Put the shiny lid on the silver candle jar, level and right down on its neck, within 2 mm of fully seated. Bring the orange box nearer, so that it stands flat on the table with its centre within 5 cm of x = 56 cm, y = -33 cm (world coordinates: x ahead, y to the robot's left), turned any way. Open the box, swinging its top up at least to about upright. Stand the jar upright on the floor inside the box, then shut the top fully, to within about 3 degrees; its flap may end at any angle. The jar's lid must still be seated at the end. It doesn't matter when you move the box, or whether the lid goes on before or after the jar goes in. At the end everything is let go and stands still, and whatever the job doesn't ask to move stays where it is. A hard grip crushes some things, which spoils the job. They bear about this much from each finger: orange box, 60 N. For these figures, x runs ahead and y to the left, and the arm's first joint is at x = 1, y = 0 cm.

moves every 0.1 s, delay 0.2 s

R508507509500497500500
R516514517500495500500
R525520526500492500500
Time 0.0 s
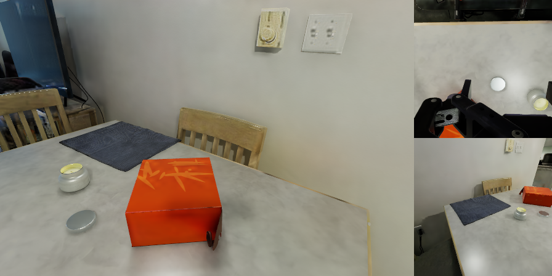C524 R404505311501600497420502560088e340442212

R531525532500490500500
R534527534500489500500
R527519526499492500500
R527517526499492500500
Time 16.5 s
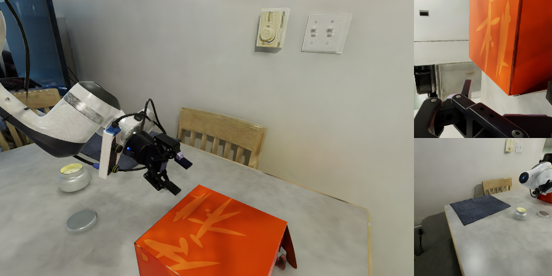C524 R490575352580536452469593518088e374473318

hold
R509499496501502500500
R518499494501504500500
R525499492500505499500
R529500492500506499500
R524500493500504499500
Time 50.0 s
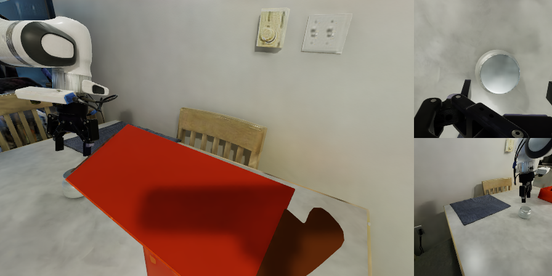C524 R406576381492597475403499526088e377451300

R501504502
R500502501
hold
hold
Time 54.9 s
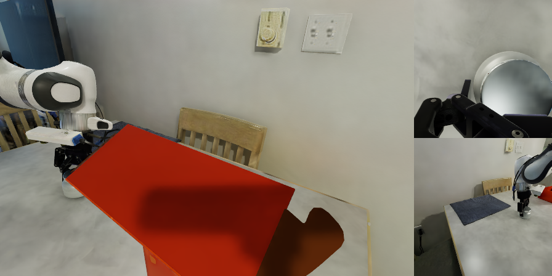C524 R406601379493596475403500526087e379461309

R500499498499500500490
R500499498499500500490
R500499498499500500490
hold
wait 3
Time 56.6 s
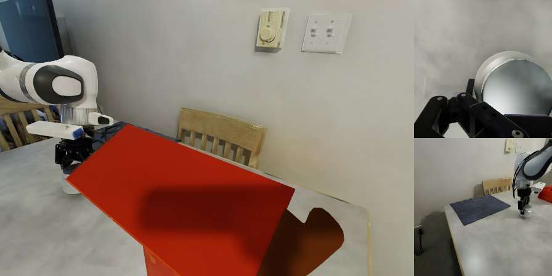C524 R408596379493596473404500527080e379459307

R542468473501504500490
R532483476500503500490
R531489476500503500490
R531490477500503499490
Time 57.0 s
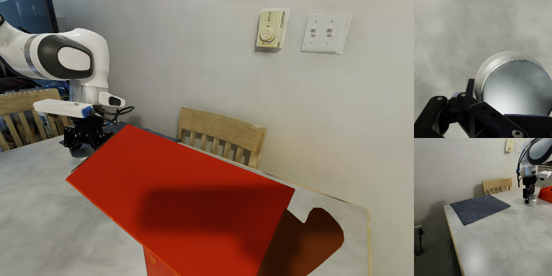C524 R420582375491596474405500531080e381453301

R535488476501504499490
R529487480501503499490
R532486479501503499490
R533485479501503500490
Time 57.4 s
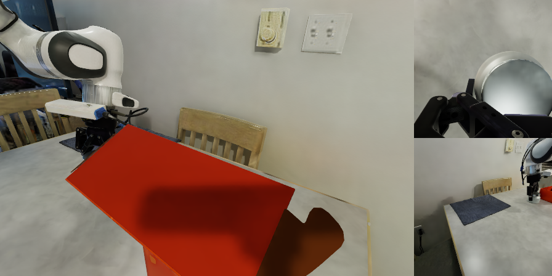C524 R431581369490596474406500535080e385453299

R537484478500504500490
R531486482500503500490
R533485483501503499490
R535486483501503499490
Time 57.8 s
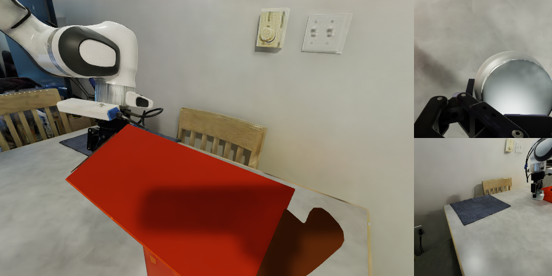C524 R441578363489596475408500539080e388452297

R539485482501504499490
R533487485501503500490
R535487485501503500490
R536488485500504500490
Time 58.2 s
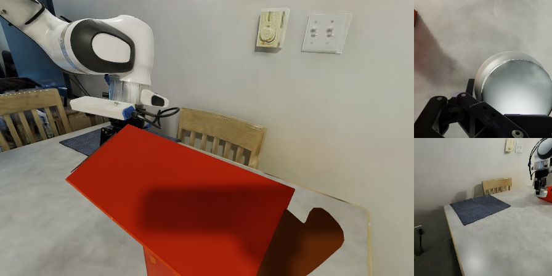C524 R450576359489596475409500542080e391452295

R540488484500504500490
R535491488500504500490
R537493487501504500490
R538495487501504500490
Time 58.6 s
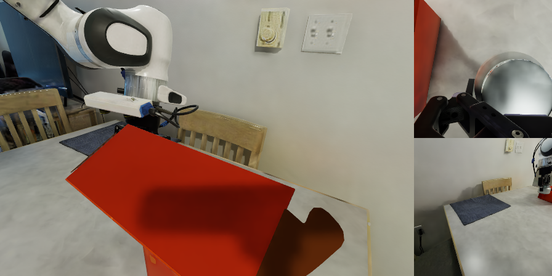C524 R462572352488596476411500547080e395452293

R542495485501504500490
R535496488501503500490
R536496486501503500490
R537497485501503500490
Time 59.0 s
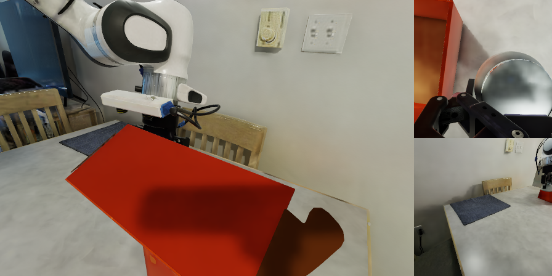C524 R473570347487596476413501550080e399454292

R540497482501504500490
R534498485501503500490
R535499483501503500490
R536500481
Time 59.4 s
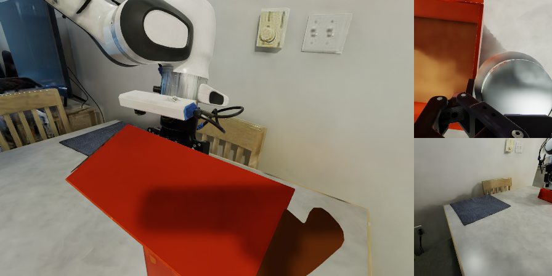C524 R483569341486596477415501553080e403456292

R539500478501503500490
R533501482
R534501481
R535501480501502500490
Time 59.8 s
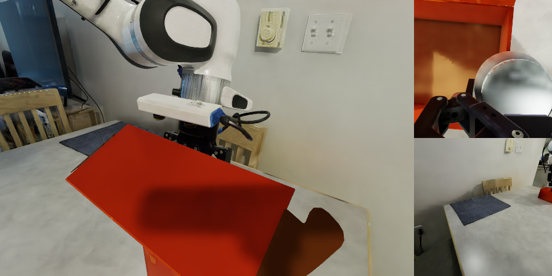C524 R491569335486596477416501555080e407458291

R535501480
R533501482501502500490
R524501489
R521501492
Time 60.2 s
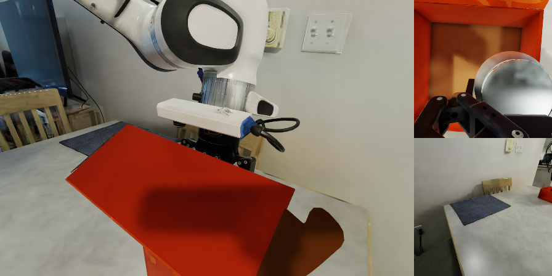C524 R502569326485596477418501557080e412461289

R518501494
R517500494500501500490
R517500494
R516500495
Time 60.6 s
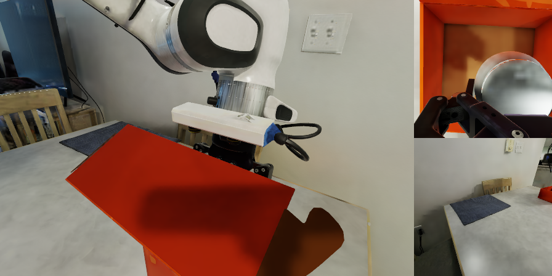C524 R507569323485596478418500557080e415464288

R515500495
R514500496
R513500496501501500490
R512500496
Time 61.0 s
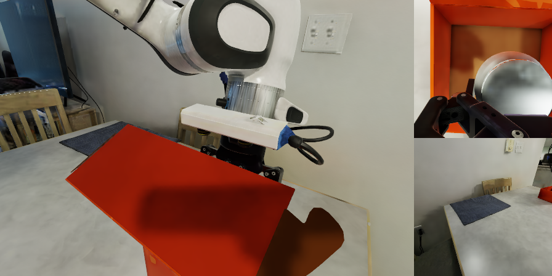C524 R510569320484596477418501558080e417466288

R510500498
R508500499
R506500501
R505500501
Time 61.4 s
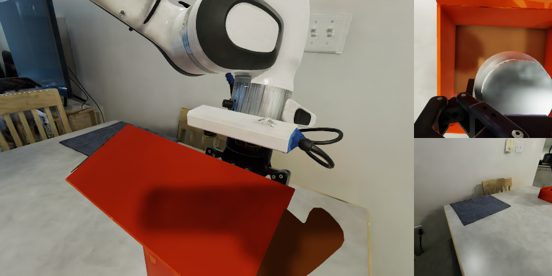C524 R512569319484596477419500558080e418467288

R505500501
R505500501
R504500501
R503500500
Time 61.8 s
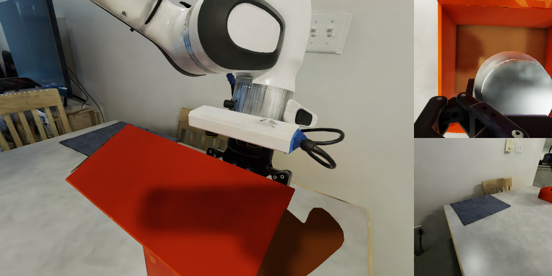C524 R512569319484596477419500558080e418467288

hold
hold
hold
hold
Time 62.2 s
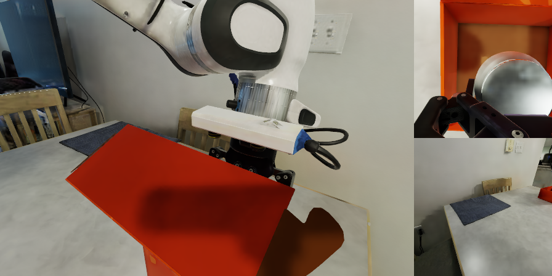C524 R513569319484596478419500559080e419468288

hold
R497512503
R496523505
R495537505
R496547504
R499548503
R500547502501501497490
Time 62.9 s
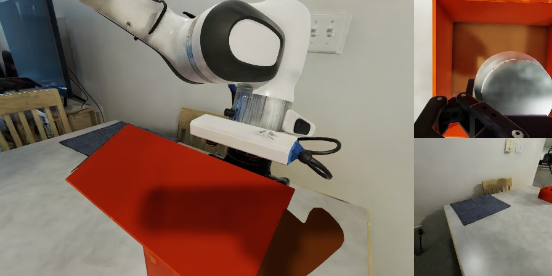C524 R512574320482596477419499558080e420470289

R500542501501502497490
R500536500502502497490
R500530500502502497490
R501521500501502497490
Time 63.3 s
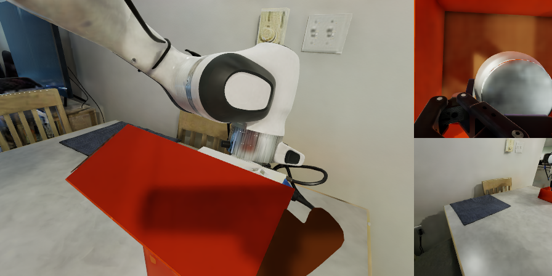C524 R511588320482596477418499558080e422476291

R500517500501502497490
R500515501501502497490
R501514501501502497490
R501514501501502497490
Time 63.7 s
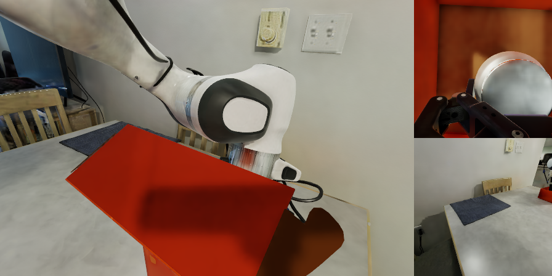C524 R511595320482596477418499558080e424479291

R501511501501502497490
R501510501501502497490
R501510502501502497490
R501511502501502497490
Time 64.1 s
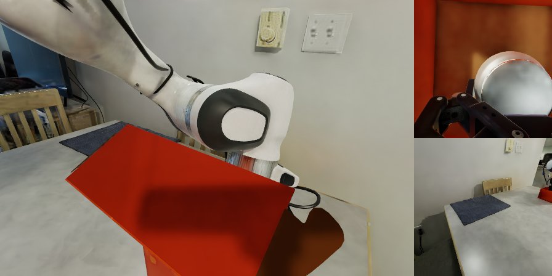C524 R511598320483596477418499557080e424480292

R502510502501502497490
R502507501501502497490
R502505501501502497490
R502503502501502497490
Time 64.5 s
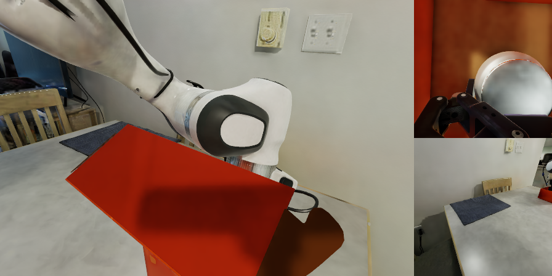C524 R511600320483596477418499557080e424481292

R502502502501502497490
R502502502501502497490
R501502501501502498490
R499502499
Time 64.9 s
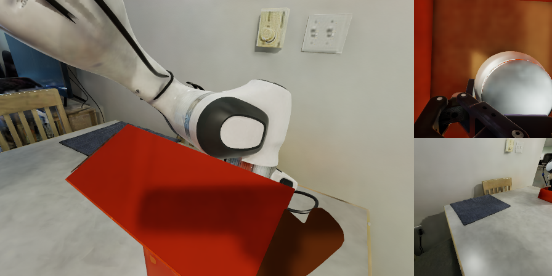C524 R511600320483596477418499557080e424482292

R498502499
R498502499500500499514
R498502498500500500508
R498501498500500500508
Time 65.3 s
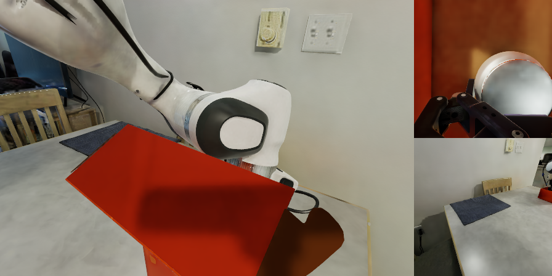C524 R512601321484596478419500559080e424481292

R498500498
R499498499
R499497500
R499497500
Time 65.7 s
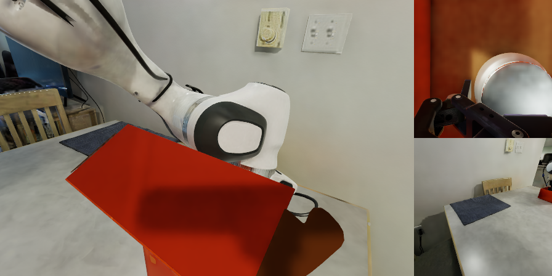C524 R512602320485596479419500559088e424481292

R499497500
R499498499
R499499499
R499499499
R499490499
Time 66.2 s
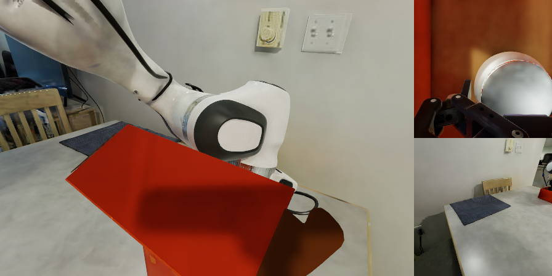C524 R512601321485597479419500559088e424481291

R499481499
R498465499
R497453498
R497439503
R497430508
R488432517499503497500
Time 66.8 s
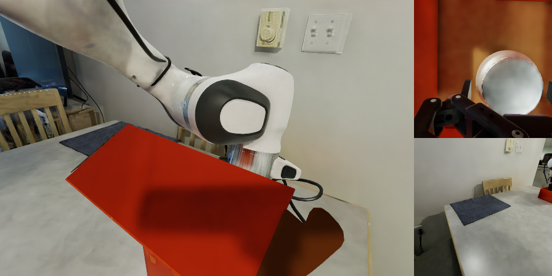C524 R512592321485597479419500559088e423477290

R480438527498505493500
R468460530497508489500
R458479529497510487500
R458494523497511486500
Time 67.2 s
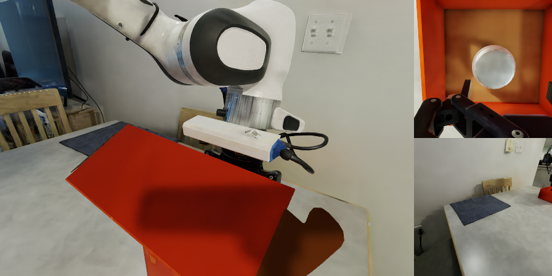C524 R510572327488597481421502562088e417467289

R459500520498511484500
R460501517499512483500
R464499515499511483500
R463495513500513481500
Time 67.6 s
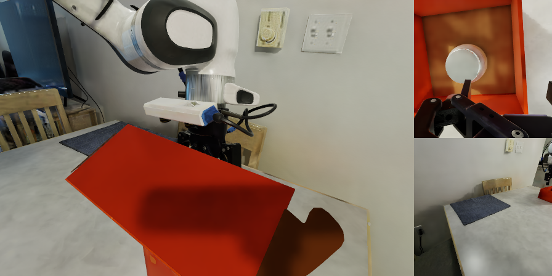C524 R499569336497598479428512568088e407458291

R463492510500514479500
R467489500500516477500
R471487490500516477500
R478485480501516477500
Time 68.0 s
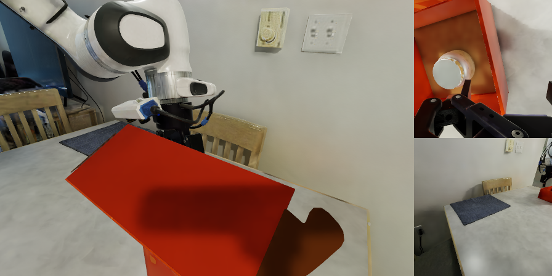C524 R487569343514596477443527577088e395451291

R483484473502516477500
R486482470502517477500
R486482470502517477500
R486482472502516477500
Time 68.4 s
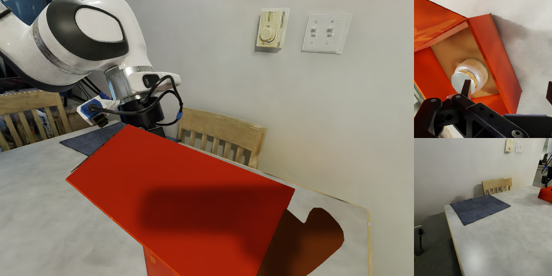C524 R479565338532590471464540584088e385444287

R486482473502516476500
R487481472502516476500
R487479471501517477500
R488477470501518477500
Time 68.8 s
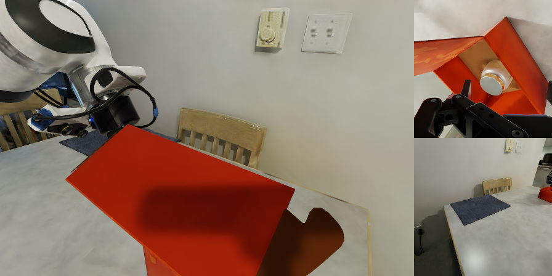C524 R474562330548581465488545588088e379439281

R489476471500518476500
R490476471500518476500
R490476471500518476500
R490476471500518476500
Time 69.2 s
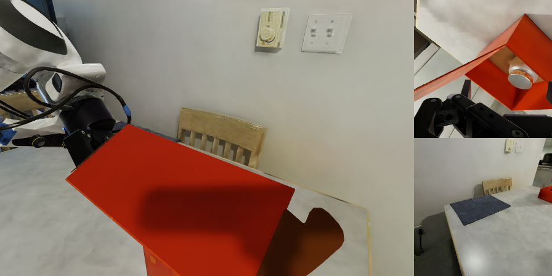C524 R469558321558569457513545589088e376437276

R491476472500517476500
R496480481500512482500
R497481484499511483500
R498482485499510485500
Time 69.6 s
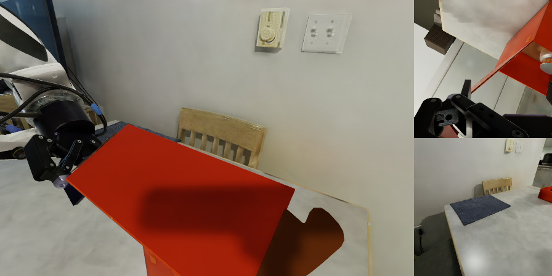C524 R464554313564556446537539584088e374436275

R498482486499510485500
R498484489499508487500
R499485492499507489500
R501486493498506490500
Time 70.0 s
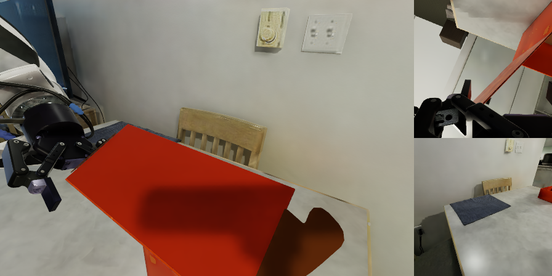C524 R462551308565547440550533580088e373436275

R501486494498506490500
R501487494498506490500
R501488494498506490500
R502489496498505492500
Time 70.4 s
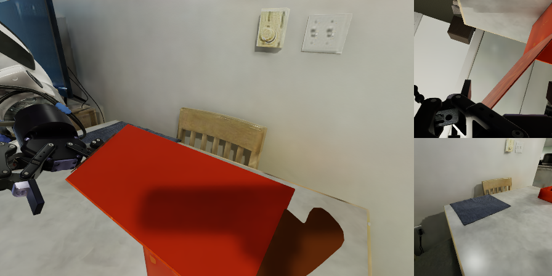C524 R460550305565543437556530578088e372436275

R503491499498504494500
R504492501498503495500
R504492502498502496500
R504493502498502497500
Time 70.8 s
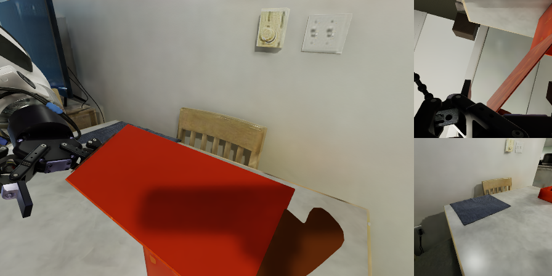C524 R459549303565539435560526576088e372436276

R505493503498502497500
R505494503498502497500
R505495504
R504497503
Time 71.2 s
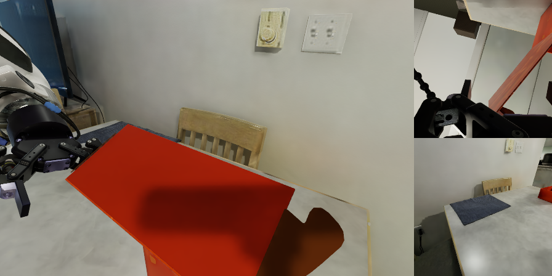C524 R459548303565538434561525575088e372436276

R502499502
hold
hold
hold
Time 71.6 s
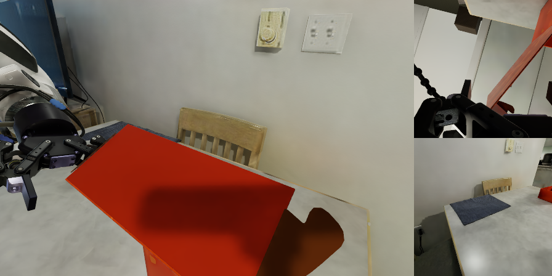C524 R461547304566535433562525574088e371437278

hold
hold
hold
hold
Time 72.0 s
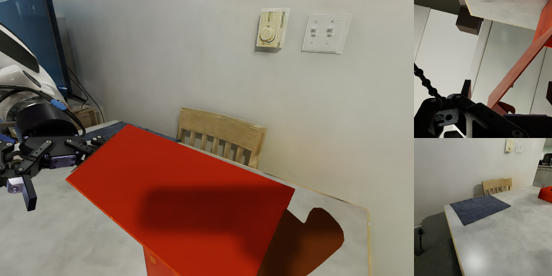C524 R461547304565535433563525574088e371437279

R509499493
R519499487
R532499481500498502500
R542499479499496503500
R540501483499495503500
R535500502496491507479
R530498523492487511479
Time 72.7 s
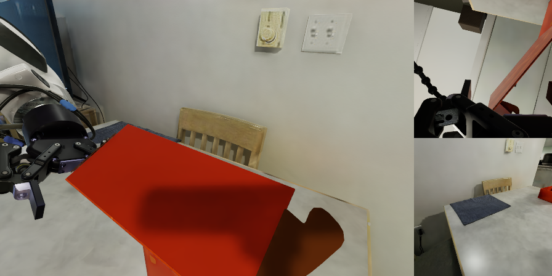C524 R468545298564534431564526572088e373437278

R523498529492487510481
R524497537490485511475
R527498540487483513484
R529501541485481514479
